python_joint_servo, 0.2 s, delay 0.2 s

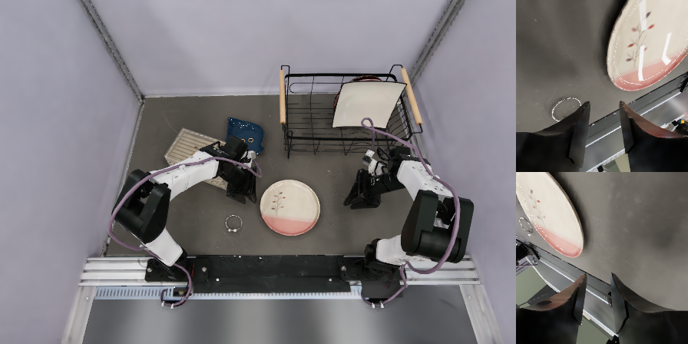R joints -14 81 45 -54 -36 -3, 196 -255 80, 13 57 -81, -16 -80 -58, 32. L joints -34 94 60 -41 21 -26, 216 76 75, 0 -44 -90, -18 -88 43, 40. Camera -160 18 946, 48 3 -88, 0 -100 -3
right.servo_j([-0.253, 1.416, 0.786, -0.942, -0.623, -0.057])
right.gripper.move(0.032)
left.servo_j([-0.592, 1.642, 1.054, -0.715, 0.361, -0.453])
left.gripper.move(0.040)

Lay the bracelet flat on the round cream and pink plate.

right.servo_j([-0.441, 1.479, 0.965, -1.246, -0.635, -0.329])
right.gripper.move(0.038)
left.servo_j([-0.714, 1.490, 0.954, -0.807, 0.063, -0.597])
left.gripper.move(0.065)
